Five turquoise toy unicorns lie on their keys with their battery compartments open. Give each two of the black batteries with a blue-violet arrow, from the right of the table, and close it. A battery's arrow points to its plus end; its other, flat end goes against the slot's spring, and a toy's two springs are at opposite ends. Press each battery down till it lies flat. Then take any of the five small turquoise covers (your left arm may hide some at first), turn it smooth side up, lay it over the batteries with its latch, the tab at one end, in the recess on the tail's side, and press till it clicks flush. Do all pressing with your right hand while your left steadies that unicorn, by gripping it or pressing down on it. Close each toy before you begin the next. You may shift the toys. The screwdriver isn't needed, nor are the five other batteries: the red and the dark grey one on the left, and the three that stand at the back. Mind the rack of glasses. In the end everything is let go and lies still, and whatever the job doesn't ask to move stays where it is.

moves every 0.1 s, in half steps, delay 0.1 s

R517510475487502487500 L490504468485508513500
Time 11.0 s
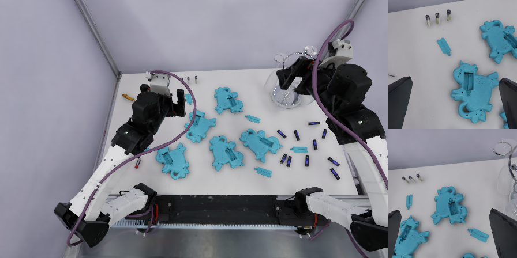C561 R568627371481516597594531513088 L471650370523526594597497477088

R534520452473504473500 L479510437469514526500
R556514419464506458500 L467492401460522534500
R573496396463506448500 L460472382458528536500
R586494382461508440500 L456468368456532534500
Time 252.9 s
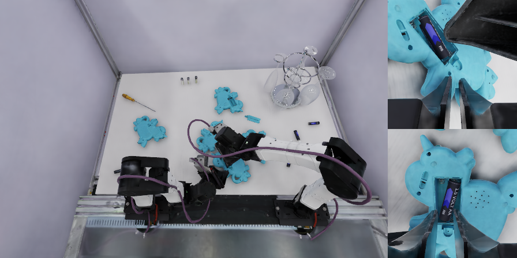C561 R521717336470588537583505556011 L520721324554528579570433476008

R516526493496502490500 L468564492498506534500
R516536491493502486500 L468564492498506534500
R518544491491502484500 L468564494498506534500
R516550495493502484500 L468564492498506534500
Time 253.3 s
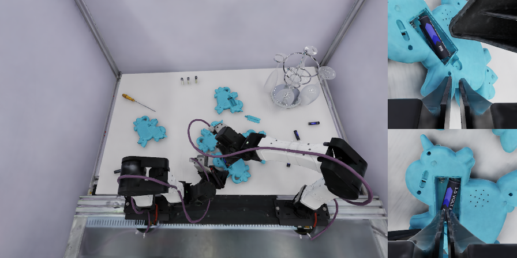C561 R521717335471588537583504556003 L520721324554528579570433476008

R510546502495504486500 L468564494498506534500
R523554489491502482500 L468564494498506534500
R539562476485502477500 L468564492498506534500
R554570463481502471500 L468564492498506534500
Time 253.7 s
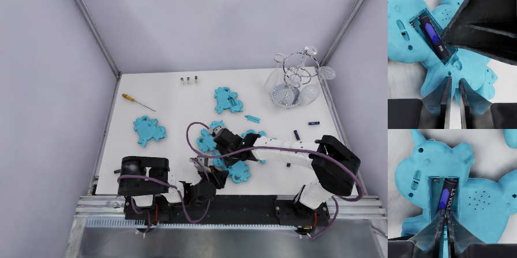C561 R522722335476591534583501556003 L520721324554528579570433476008

R570576451476500467500 L468564494498506534500
R566570453478500469500 L468564494498506534500
R566570453478500469500 L468564492498506534500
R566570453478500469500 L468564492498506534500
R566568453478500469500 L468564492498506534500
R566568455478500469500 L468564494498506534500
R566568455478500469500 L468564494498506534500
R564568455478500469500 L468564492498506534500
R564568453478500469500 L468564492498506534500
R587584436470500459500 L468564494498506534500
R610600419462500450500 L468564492498506534500
R610600421464500450500 L468564492498506534500
R608598419464500450500 L468564492498506534500
R602592423466500454500 L468564492498506534500
R599588427466500456500 L468564494498506534500
R601590427466500454500 L468564494498506534500
R599592427466500454500 L468564492498506534500
R600594425466500454500 L468564492498506534500
R602594425466500454500 L468564494498506534500
R602592425466500454500 L468564494498506534500
R600594425466500454500 L468564492498506534500
R600592425466500454500 L468564492498506534500
R600594425466500454500 L468564492498506534500
R628608406457500442500 L468564492498506534500
R655624384447500431500 L468564494498506534500
R651618387449500432500 L468564494498506534500
R649612389449500434500 L468564492498506534500
R622598408459500446500 L468564492498506534500
R597584429468500458500 L468564494498506534500
R595584429468500458500 L468564494498506534500
R597586429468500456500 L468564494498506534500
R599590427466500454500 L468564494498506534500
R600592425466500454500 L468564492498506534500
R602594425466500454500 L468564492498506534500
R602594425466500454500 L468564494498506534500
R602594425466500454500 L468564494498506534500
R600592425466500454500 L468564492498506534500
R624606406457500444500 L468564492498506534500
R649620387449500432500 L468564494498506534500
R674628369440500423500 L468564492498506534500
R697632352434500415500 L468564492498506534500
R695630352434500415500 L468564494498506534500
R695630352434498415500 L468564494498506534500
R670620374442500427500 L468564494498506534500
R645610393453500436500 L468564492498506534500
R620596412459500446500 L468564492498506534500
R595582429468500458500 L468564492498506534500
R597584429468500458500 L468564492498506534500
R597584427468500456500 L468564494498506534500
R600592425466500454500 L468564494498506534500
R599592427466500454500 L468564494498506534500
R602594425466500454500 L468564494498506534500
R602594425466500454500 L468564492498506534500
R600592425466500454500 L468564492498506534500
R601592427466500454500 L468564492498506534500
R575558444474500467500 L468564494498506534500
R552526463485500479500 L468564492498506534500
R525494481494500490500 L468564492498506534500
R500462500502502502500 L468564492498506534500
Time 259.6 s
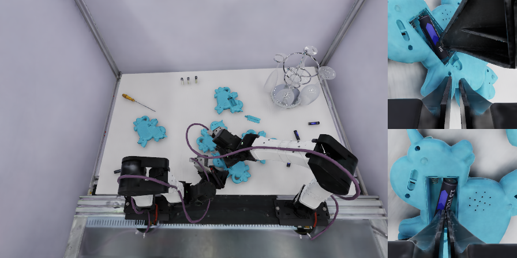C561 R523723334478592533583500556003 L520721324554528579570433476008

R490466510492504498518 L468564492498506534500
R475470523482506497518 L468564494498506534500
R481486519482504495513 L468564494498506534500
R500514498479502489500 L468564492498506534500
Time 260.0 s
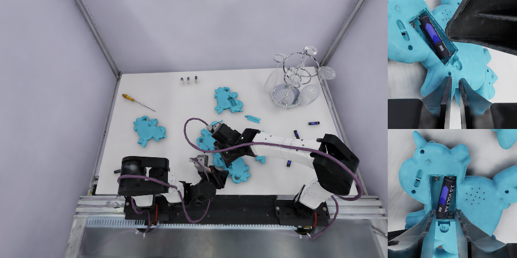C561 R520717337477592532584502554021 L520721324554528579570433476008

R517528477481500487500 L468564492498508534500
R511520477486498491500 L468564492498506534500
R503516484490498494500 L468564492498506534500
R499516488492498496500 L468564494498506534500
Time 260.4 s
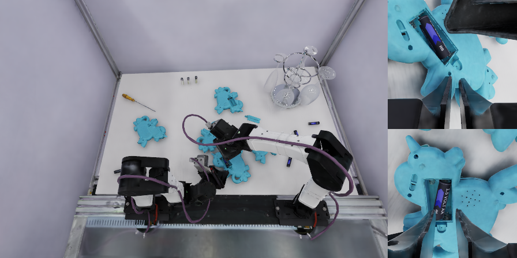C561 R522718338481594528585501553021 L520721324554528579570433476008

R498514490494500498500 L468564494498506534500
R498508492 L468564494498506534500
R496500496 L468564492498506534500
L468564492498506534500
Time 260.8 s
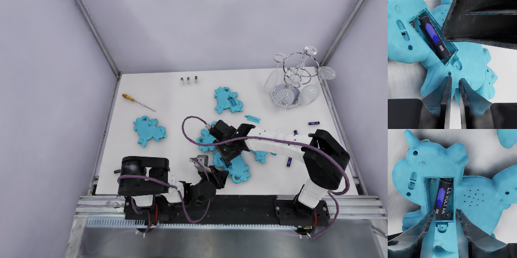C561 R522720336482595525584502554021 L520721324554528579570433476008

L468564492498506534500
R498504496500508500492 L466564494498506534500
R498508492500516498492 L468564492498506534500
R500512490502524498494 L468564492498506534500
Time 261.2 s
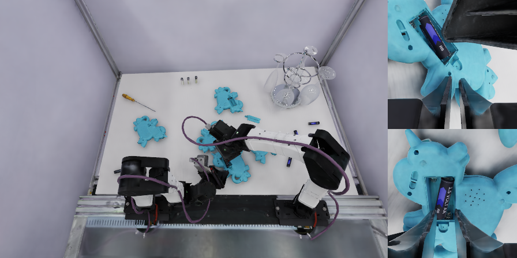C561 R522720336482595524585502553016 L520721324554528579570433476008

R502518490502530496500 L466564494498506534500
R508514498504524496500 L468564494498506534500
R512514501504518494500 L468564492498506534500
R514510505506512494500 L468564492498506534500
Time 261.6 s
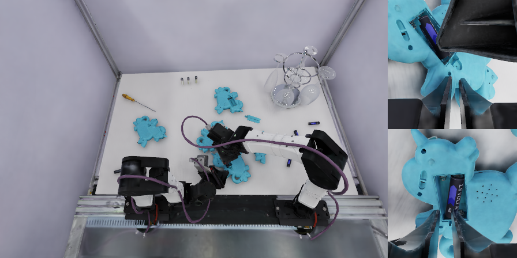C561 R520720334484595525589504545013 L520721324554528579570433476008

R514510503506508494500 L466564494498506534500
R514510503504506494500 L468564492498506534500
R514510503504504494500 L468564492498506534500
R514510501504504494500 L468564494498506534500
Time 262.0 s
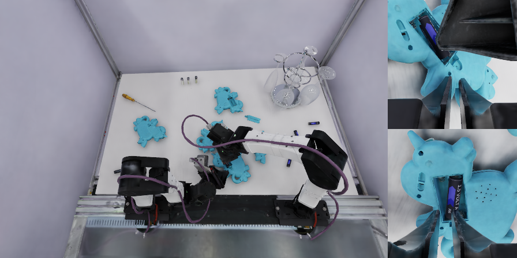C561 R520720334485595526591503542013 L520721324554528579570433476008

R512510499502502494500 L468564492498506534500
R510510498 L468564492498506534500
R504506498 L468564494498506534500
R502504498 L468564492498506534500
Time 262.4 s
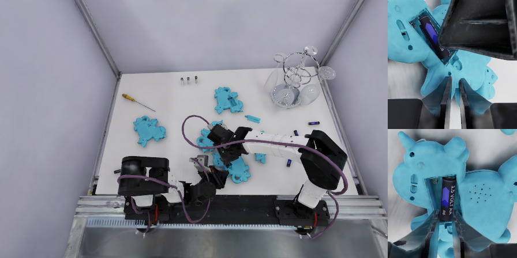C561 R522721335487595528591500541013 L520721324554528579570433476008

L468564492498506534500
L468564492498506534500
L468564492498506534500
R500506500 L468564492498506534500
R502510498 L468564494498506534500
R502514500 L466564494498506534500
R498512502 L468564492498506534500
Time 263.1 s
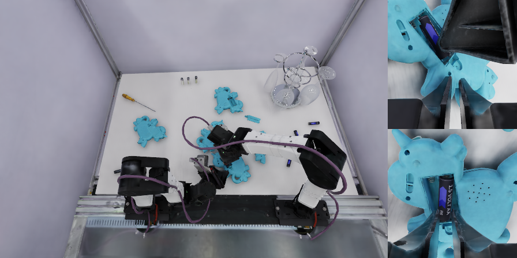C561 R523723334489596527591499541013 L520721324554528579570433476008

R492510506 L468564492498506534500
R490508506 L468564492498506534500
R492510506 L466564494498506534500
R492510504 L468564494498506534500
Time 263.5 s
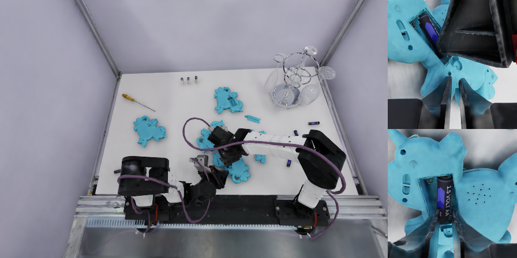C561 R523724334489596527591499541013 L520721324554528579570433476008

R500518500498500500500 L468564492498506534500
R506522496496500496500 L468564492498506534500
R508520496 L468564492498506534500
R510518496 L468564494498506534500
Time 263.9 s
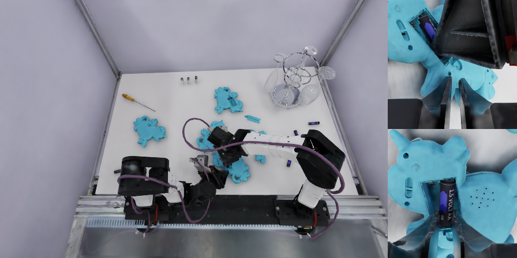C561 R522725334488596527591500541013 L520721324554528579570433476008

R510516496 L468564494498506534500
R510516496 L468564492498506534500
R510516496 L468564492498506534500
R510516496 L466564494498506534500
R510516496 L468564492498506534500
R510514496 L468564492498506534500
R510514496496500496493 L468564492498506534500
R510514496496500496493 L466564494498506534500
R510514496496500496494 L468564492498506534500
R510514496 L468564492498508534500
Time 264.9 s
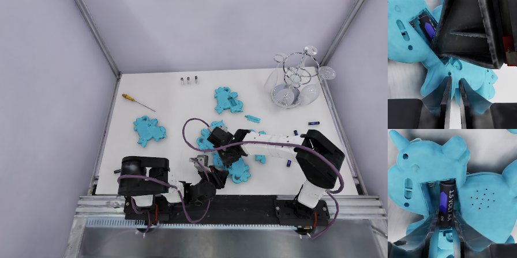C561 R522725334488596527591500541013 L520721324554528579570433476008

R510514496 L468564492498506534500
R504506498498500498490 L468564492498506534500
R500498498500500500490 L466564494498506534500
R498492500500500502490 L468564494498506534500
R498486500502500504490 L468564492498506534500
R496480502504500506490 L468564492498508534500
R494472504504500510490 L468564492498506534500
R492462504507500512490 L466564492498506534500
R490452506509500514490 L468564492498506534500
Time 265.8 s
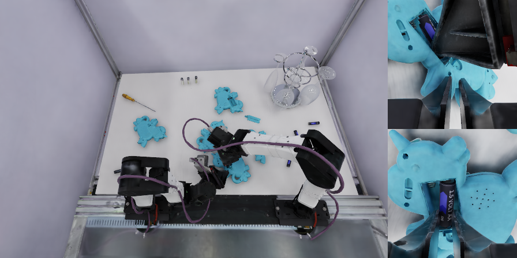C561 R522725334488596527591500541013 L520721324554528579570433476008

R492450506496494506490 L468564492498506534500
R496452504484488499490 L468564492498506534500
R498456504474482491490 L466564492498506534500
R498462504465476488490 L466564492498506534500
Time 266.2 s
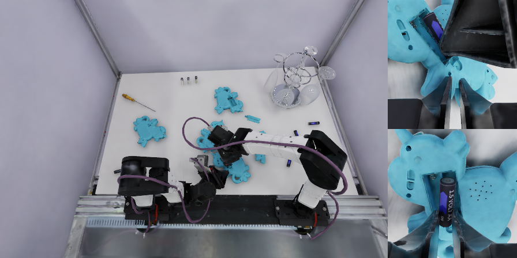C561 R522722334488596525591500542013 L520721324554528579570433476008

R508470498459474484490 L468564492498506534500
R513472489455472482490 L466564492498506534500
R511470487465478490490 L466564492498506534500
R507470488478484495490 L466564492498506534500
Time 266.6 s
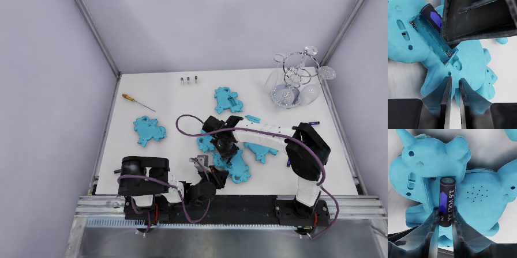C561 R522721336496600508586499550013 L520721324554528579570433476008

R507472488486490501490 L466564494498506534500
R502474494492494504490 L466564492498506534500
R494474500494496508490 L468564492498508534500
R490474502496496508490 L466564492498506534500
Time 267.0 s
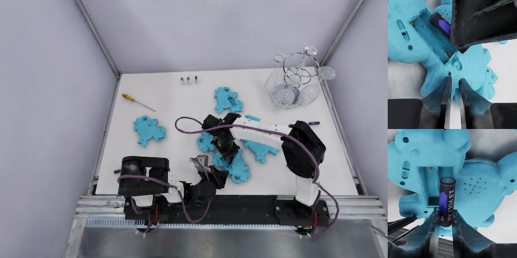C561 R524720334500600502584499554013 L520721324554528579570433476008

R490476504498496508490 L468564492498508534500
R492482506500498506490 L466564492498506534500
R498488502 L468564492498506534500
R500492500 L468564492498508534500
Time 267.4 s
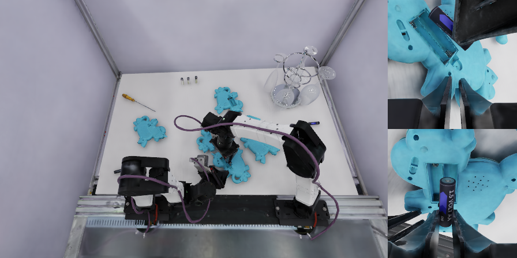C561 R523718334497600500583502555013 L520721324554528579570433476008

R498494500 L468564492498506534500
R498494502 L466564492498506534500
R498494502 L468564492498508534500
R498494502 L466564492498506534500
R498494502 L468564492498506534500
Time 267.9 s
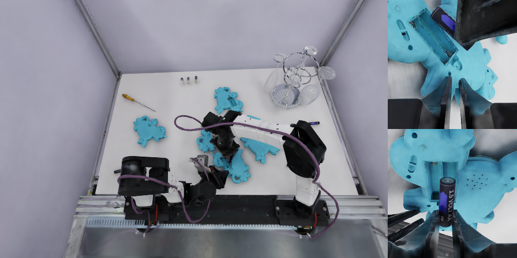C561 R523718334497600500583502555013 L520721324554528579570433476008

L466564492498506534500
L466564494498506534500
L466564492498506534500
L466564492498508534500
R500508500498492498490 L468564492498508534500
R502514500496484496490 L468564492498508534500
R504522498494484492490 L468564492498506534500
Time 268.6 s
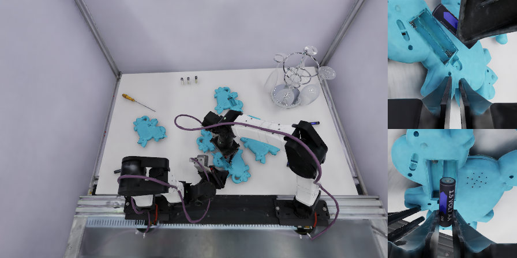C561 R523717334497600501583502556013 L520721324554528579570433476008

R504530498492488490490 L466564492498506534500
R506534496491492488490 L466564492498506534500
R510538494489496489490 L466564492498506534500
R510532494492496490490 L468564492498508534500
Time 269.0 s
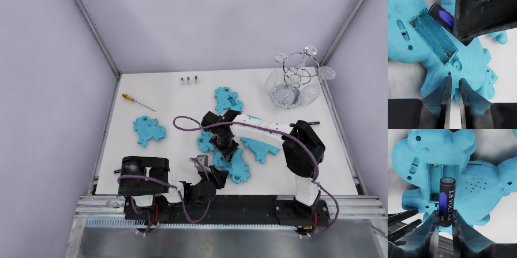C561 R523718335498600500580502560013 L520721324554528579570433476008

R510526494494498492490 L466564492498508534500
R508524494494498492490 L466564492498506534500
R508524494494498492490 L468564492498506534500
R508524494494498492490 L468564492498506534500
R508524494494498492490 L466564492498506534500
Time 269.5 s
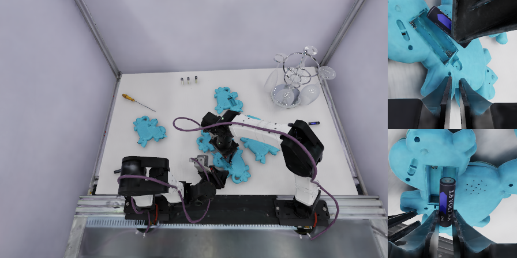C561 R523719335498600499580502560013 L520721324554528579570433476008

R508522494494498492490 L466564492498506534500
R506514496496498494490 L466564492498506534500
R504504498 L466564492498506534500
L468564492498506534500
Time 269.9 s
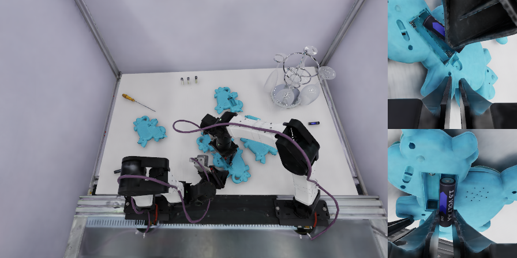C561 R524722334501600497579501561013 L520721324554528579570433476008

L466564492498506534500
L468564492498508534500
L466564492498508534500
R491500512508500506490 L468564492498506534500
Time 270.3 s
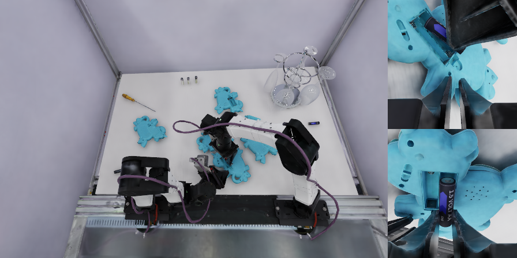C561 R524722334502600496579501561013 L520721324554528579570433476008

R481500527512500509490 L466564492498506534500
R472500535517502513490 L466564492498506534500
R466498544521502515490 L468564492498508534500
R468496540519502513490 L468564492498508534500
R474496535517502511490 L468564492498506534500
R483496525512500507514 L468564492498508534500
